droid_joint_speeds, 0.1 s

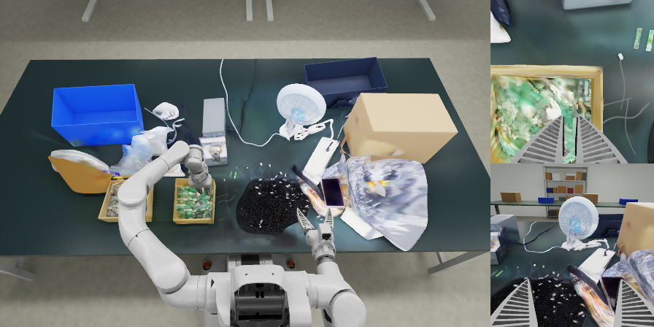R joints -143 3 9 -167 4 -24 6, 360 -261 233, 94 -1 -35, 0 -100 3, 119. L joints -18 45 105 -78 -155 53 59, 528 226 77, 3 0 -100, 0 -100 0, 16. Camera -126 37 1401, 52 -1 -85, -1 -100 1

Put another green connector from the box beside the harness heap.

[0.00, 0.00, 0.00, 0.00, 0.00, 0.00, 0.00, 0.01, 0.03, -0.03, -0.01, 0.04, 0.07, -0.01, -0.06, 0.85]
